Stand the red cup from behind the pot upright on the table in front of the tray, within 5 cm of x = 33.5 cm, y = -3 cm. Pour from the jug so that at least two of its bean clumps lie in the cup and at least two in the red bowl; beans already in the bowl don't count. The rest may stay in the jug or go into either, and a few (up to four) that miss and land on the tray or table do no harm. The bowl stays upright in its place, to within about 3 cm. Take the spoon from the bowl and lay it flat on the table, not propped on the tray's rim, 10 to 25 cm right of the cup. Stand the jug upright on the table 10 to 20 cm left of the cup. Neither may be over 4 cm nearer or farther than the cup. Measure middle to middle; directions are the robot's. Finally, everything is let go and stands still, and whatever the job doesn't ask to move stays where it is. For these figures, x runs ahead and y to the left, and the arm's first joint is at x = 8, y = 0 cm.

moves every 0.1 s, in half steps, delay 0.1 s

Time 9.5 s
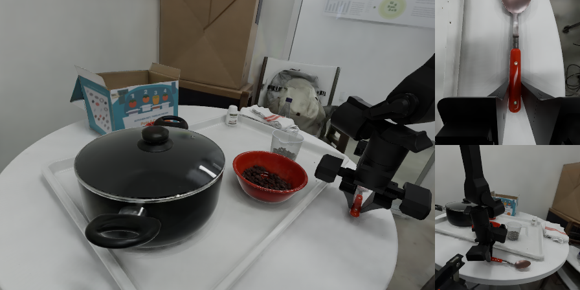C527 R584576344516596523582500442013

hold
hold
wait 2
R500502500499500498521
R498500501500500500521
R500500500500502500519
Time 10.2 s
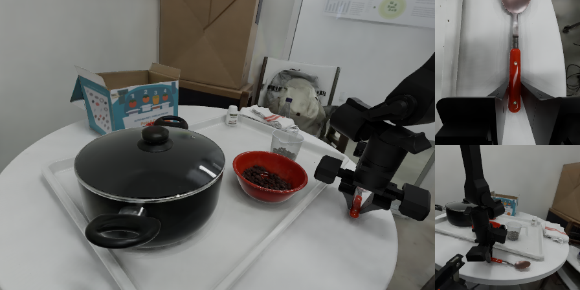C527 R584576344517596523582499443024

hold
R500488500
R502480499
R489456505501496502500
R482438509503490505500
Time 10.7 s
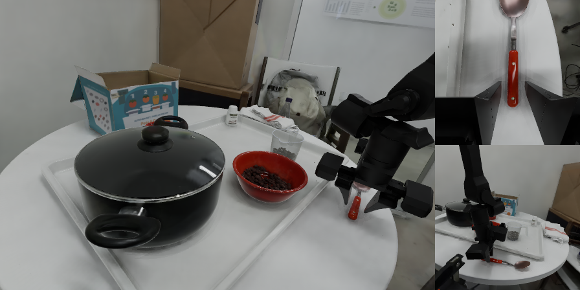C527 R584573344517596523582499442033

R457422522508480512483
R438418529512470514483
R415420540514460520494
R404428546516456523506
R393442550516456523500
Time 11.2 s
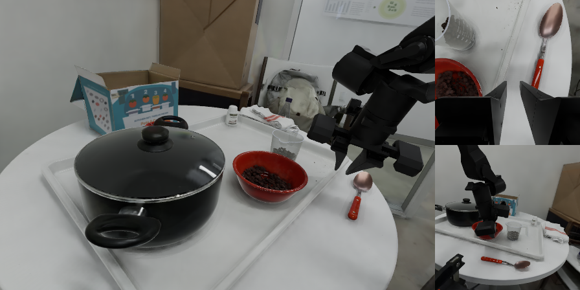C527 R570555351499595533592514463016

R387452552518456522500
R385464556517458521500
R381472558517458521500
R380476556515460521500
R380476556515460521500
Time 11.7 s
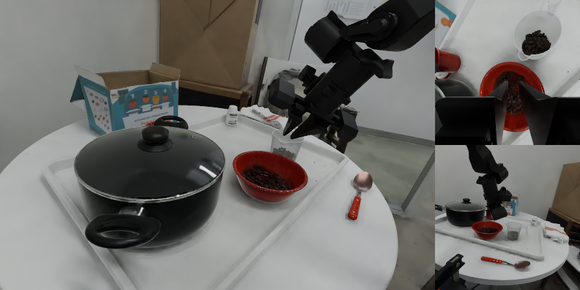C527 R542545365468586540594534502015

R381476558515458521500
R381474558515458521500
R384480554514460520500
R385484551516462519500
R397502545513468516500
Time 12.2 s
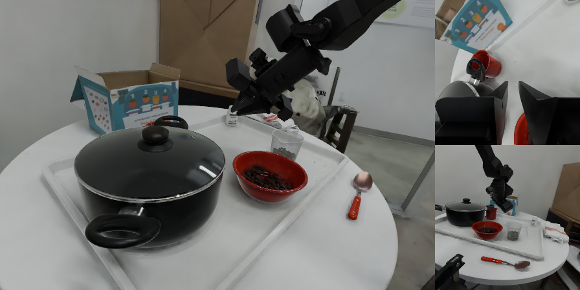C527 R513541380440573534579548538015

R404518535509472513500
R424532527507480510500
R438538520506486508500
R460530514504492504500
R473518509501494502500
